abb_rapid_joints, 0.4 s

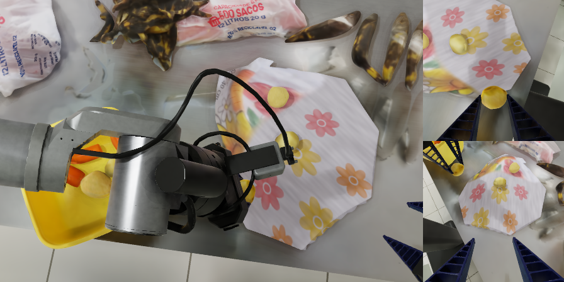R joints 52 -85 -69 -126 -128 65 -135, 285 -293 173, 35 57 -74, 85 -53 0, 61. L joints 64 165 92 -119 101 48 64, 307 -59 119, 12 -47 -87, -92 -39 8, 41. Camera 207 -21 838, 24 3 -97, 13 -99 0
T_ROB_R: MoveAbsJ [51.9,-85.3,-68.9,-126.2,-128.5,65.2,-134.6], vmax, fine, tool0;
T_ROB_R: g_MoveTo 61.4;
T_ROB_L: MoveAbsJ [63.8,164.5,91.6,-118.9,100.8,47.8,64.2], vmax, fine, tool0;
T_ROB_L: g_MoveTo 41.1;

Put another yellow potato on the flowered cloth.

T_ROB_R: g_MoveTo 62.3;
T_ROB_L: MoveAbsJ [71.7,177.9,86.4,-108.9,88.7,33.7,75.2], vmax, fine, tool0;
T_ROB_L: g_MoveTo 27.7;
